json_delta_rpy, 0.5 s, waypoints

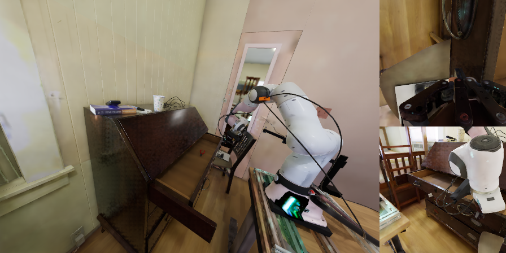R 336 -561 -48, 37 -1 -93, 93 -4 37, 0. Camera 348 584 438, 32 -89 -32, -91 -39 16

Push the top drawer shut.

{"arm": {"position": {"x": 16.5, "y": -0.5, "z": -0.3}, "rotation": {"roll": 0.0, "pitch": 0.1, "yaw": -0.2}}}
